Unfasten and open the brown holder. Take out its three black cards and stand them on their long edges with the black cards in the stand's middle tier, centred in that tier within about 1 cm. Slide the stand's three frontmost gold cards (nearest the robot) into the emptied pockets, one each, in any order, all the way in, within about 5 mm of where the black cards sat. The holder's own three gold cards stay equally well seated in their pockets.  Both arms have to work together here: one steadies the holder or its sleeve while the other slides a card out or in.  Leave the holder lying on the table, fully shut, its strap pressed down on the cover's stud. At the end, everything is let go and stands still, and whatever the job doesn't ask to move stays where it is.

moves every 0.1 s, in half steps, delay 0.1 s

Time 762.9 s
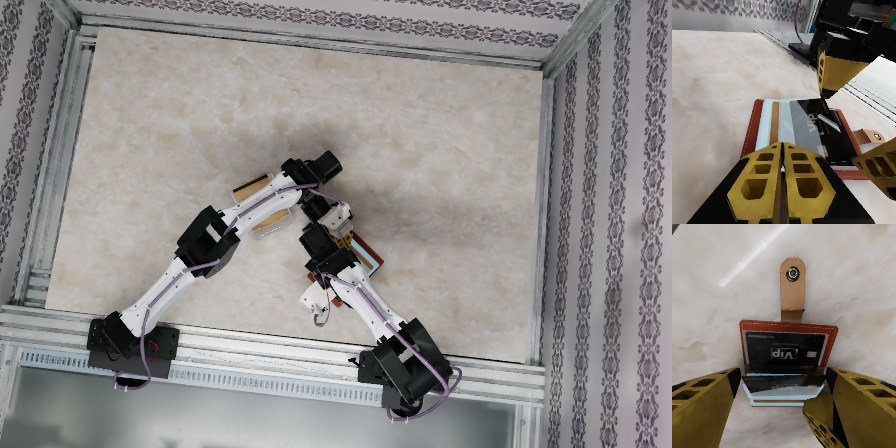C579 R501853286500600505424496565084 L507856306559540430430481431000

L490542501516502512500
L490542501516502512500
L490542501516502512500
L490542501516502512500
R496500498502504498500 L490542501516502512500
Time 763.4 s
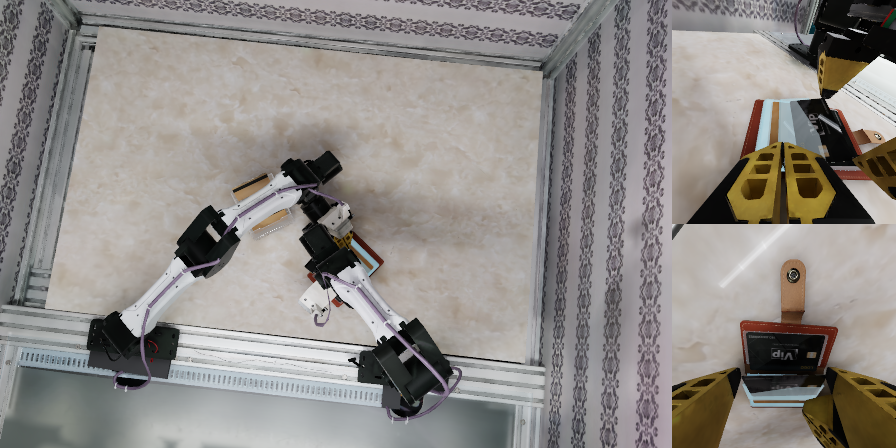C579 R501853286499600505424496565084 L507856306559540430430481431000

R489498495502506498500 L490542501516502512500
R485498492502510498500 L490542501516502512500
R480498488502512498500 L490542501516502512500
R480496488502510498500 L490542501516502514500
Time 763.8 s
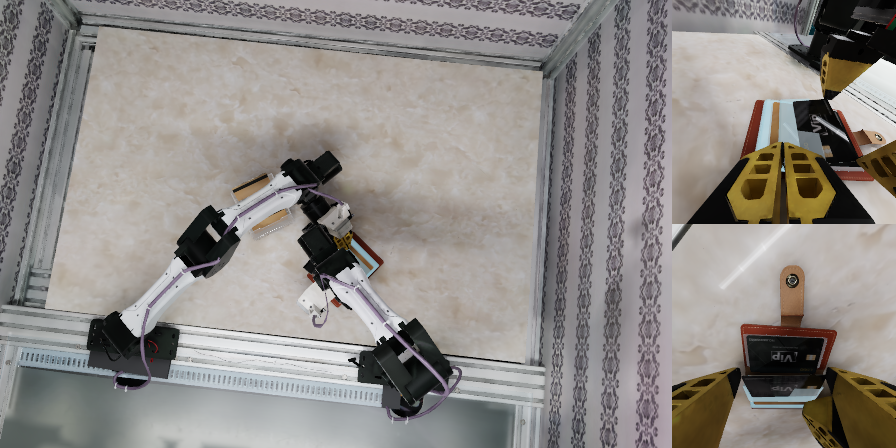C579 R500853285499600504425496566084 L507856306559539430430481431000

R482496488502508498500 L490542501518502514500
R485496490502506498500 L490542503518502514500
R484494488502506498500 L490542503518502514500
R484494488 L490542503518502514500
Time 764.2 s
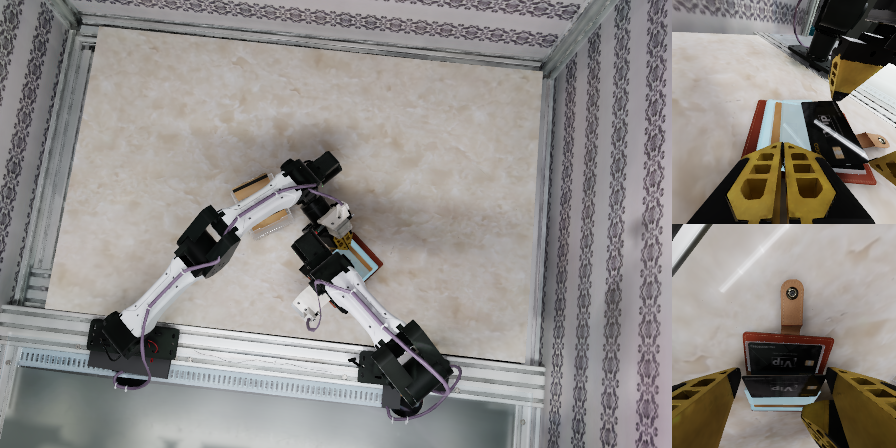C579 R497852283499600505426496568084 L507856306560539430430481431000

R484494486 L490542503518502514500
R489496491 L490542503518502514500
R493498495 L490542503518502514500
L490542503518502514500
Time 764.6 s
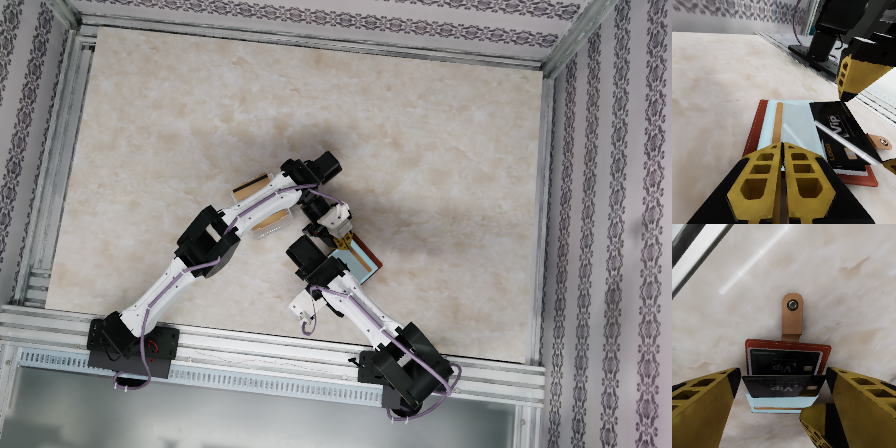C579 R495852282498600505427495568084 L507856306560539430430481431000

L490540503518502514500
L490540503518502514500
L490542503518502514500
L490542503518502514500
